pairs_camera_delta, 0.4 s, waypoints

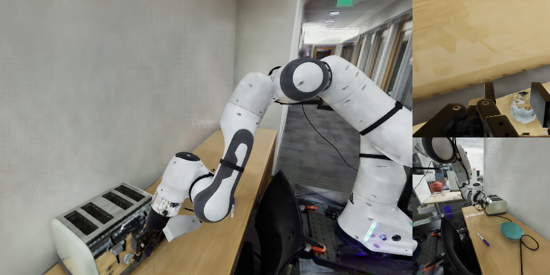R -195 361 623, -42 90 14, -53 -12 -84, 37. Camera 621, 0 -94 -34

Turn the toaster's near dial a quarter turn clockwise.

position x=+28 y=-5 z=-12 rotation rx=+26.5 ry=-0.8 rz=-9.7 grip=+1
